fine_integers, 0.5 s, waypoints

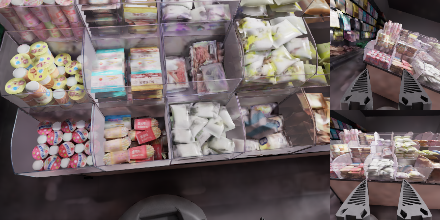R 213 -271 228, 93 -3 -37, -2 -100 2, 119. L 214 271 231, 93 2 -36, 14 -94 30, 119. Base. Camera 341 -17 948, 39 -9 -92, -16 -99 3
21273,-27129,22793,25802,-151,17467,11915,21441,27090,23102,24180,4270,16750,11898,0,0,0

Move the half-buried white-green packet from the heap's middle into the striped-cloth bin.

21299,-27130,22786,25812,-156,17455,11904,21465,27081,23075,24183,4275,16740,11898,2587,-275,111
